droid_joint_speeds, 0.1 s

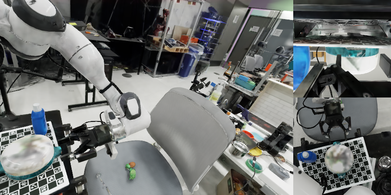R joints 45 77 -52 -94 28 61 142, 311 -19 212, -99 -3 -16, 3 -100 -1, 67. Camera 312 -400 657, 54 69 -49, 84 -50 22

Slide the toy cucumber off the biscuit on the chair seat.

[0.03, -0.14, -0.02, 0.23, -0.15, 0.14, -0.30, 0.25]
